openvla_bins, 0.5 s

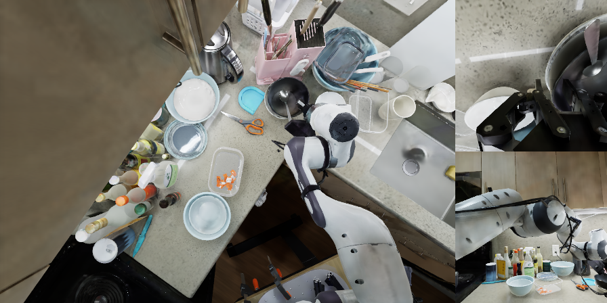R 314 -171 801, 8 -32 94, -78 -61 -14, 32. Camera 861, 0 -6 -100

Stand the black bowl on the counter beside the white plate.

128 128 128 128 128 128 97
